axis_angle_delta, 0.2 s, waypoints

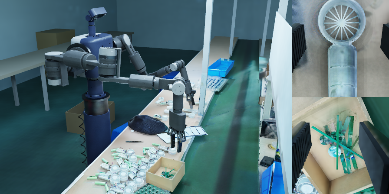R 653 -381 149, 0 1 -100, 82 -58 -1, 40. L 575 423 55, 30 0 -95, 0 -100 0, 60. Camera 948 -1613 872, -32 88 -34, 94 34 0

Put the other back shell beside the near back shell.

right position: 0.0 0.3 0.0; rotation: 0.55 -0.41 0.73 0.2; gripper: 4.2
left position: -2.2 1.1 4.4; rotation: -0.04 1.00 0.02 5.5; gripper: 6.3
